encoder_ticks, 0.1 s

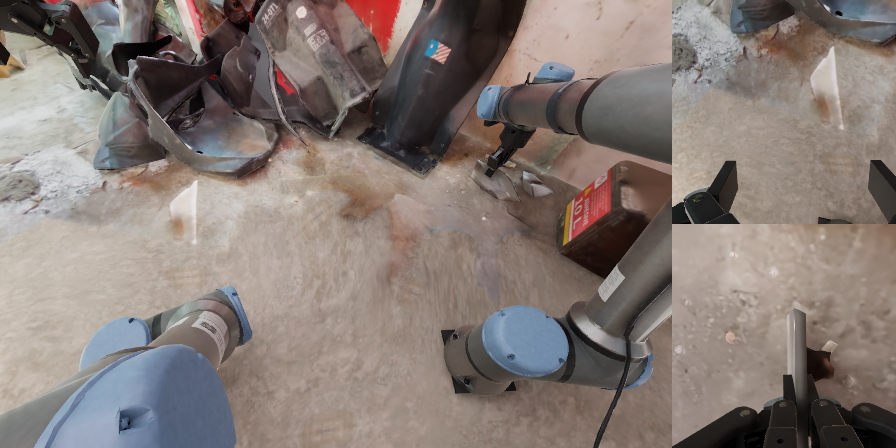R joints -98 -112 -101 -65 96 -44, 533 -535 69, -12 11 -99, 56 -81 -16, 7. L joints -67 -60 -90 -99 99 21, 324 388 513, 25 27 -93, 10 -96 -25, 87. Camera -110 6 749, 56 -5 -83, -4 -100 3
930,770,903,1312,3136,1550,7,1291,1364,1021,918,3169,2283,87

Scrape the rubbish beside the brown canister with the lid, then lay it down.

922,760,914,1326,3122,1557,0,1291,1364,1021,918,3169,2283,88
